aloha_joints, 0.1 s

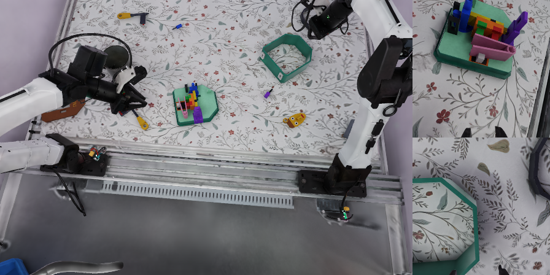R joints 7 124 111 -64 -4 -30, 469 -329 114, 22 10 -97, 60 -80 6, 32. L joints -24 66 32 -24 38 22, 188 198 100, 11 -73 -68, -87 -40 28, 18. Camera -154 -21 854, 31 2 -95, 8 -100 1
[-0.427, 1.152, 0.556, -0.426, 0.663, 0.376, 0.19, 0.119, 2.158, 1.934, -1.116, -0.071, -0.524, 0.34]

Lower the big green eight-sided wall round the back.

[-0.427, 1.152, 0.556, -0.426, 0.663, 0.376, 0.19, 0.103, 2.151, 1.889, -1.103, -0.136, -0.563, 0.35]
